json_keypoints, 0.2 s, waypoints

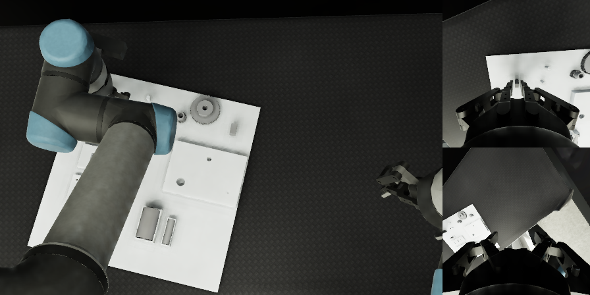R 331 -244 318, 0 2 -100, -67 -74 -1, 85. L 609 254 40, 0 0 -100, -34 -94 0, 19. Camera 246 34 1099, 24 -1 -97, -5 -100 0
{"right": {"points": [331.4, -246.7, 438.0, 365.9, -205.0, 318.7, 295.6, -282.9, 317.3]}, "left": {"points": [609.4, 254.1, 160.1, 602.8, 235.9, 40.1, 616.1, 272.5, 40.1]}}

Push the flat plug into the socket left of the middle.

{"left": {"points": [609.4, 254.1, 160.1, 606.1, 244.7, 40.1, 612.8, 263.7, 40.1]}}
